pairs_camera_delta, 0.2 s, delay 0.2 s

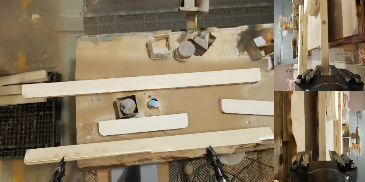R 493 387 1003, -20 -86 47, -4 -48 -88, 44. L -493 456 996, 12 -88 46, 3 47 88, 19. Camera 1088, 0 -14 -99

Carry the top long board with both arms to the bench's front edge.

R: position x=+2 y=+24 z=-25 rotation rx=-1.4 ry=+0.0 rz=+0.0 grip=-1 | L: position x=+1 y=+4 z=+6 rotation rx=+4.3 ry=-0.4 rz=+0.1 grip=-19
